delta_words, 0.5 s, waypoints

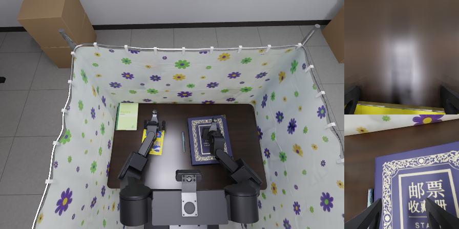R 200 1120 387, -17 75 64, 98 21 1, 52. L -133 1274 484, 1 87 50, 100 2 -6, 98. Camera 1289, -1 92 40, 100 1 0

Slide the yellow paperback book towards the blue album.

R close 1 L left 9 up 5 near 54 tipnear 1 ccw 8 open 1
